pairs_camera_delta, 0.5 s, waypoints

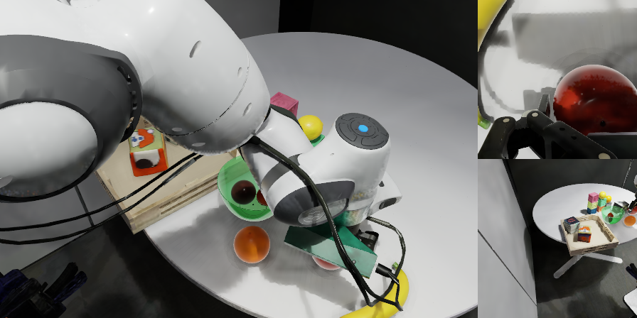R 174 176 819, 4 62 78, -89 -34 32, 88. Camera 746, 0 -69 -73

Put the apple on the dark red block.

position x=-1 y=+1 z=-1 rotation rx=-0.1 ry=-0.4 rz=-0.1 grip=-44
